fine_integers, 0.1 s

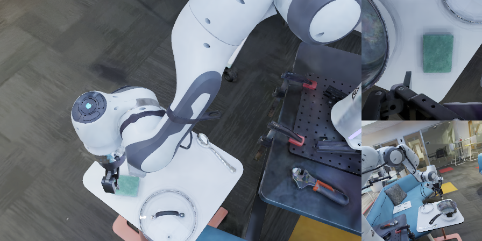R 585 348 120, 0 -1 -100, -23 97 -1, 90. Camera 313 594 974, 17 -47 -87, -94 -34 0
58547,34752,11976,3567,-31189,84,9020

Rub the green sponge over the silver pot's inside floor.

58569,34743,11296,3584,-31184,75,9020
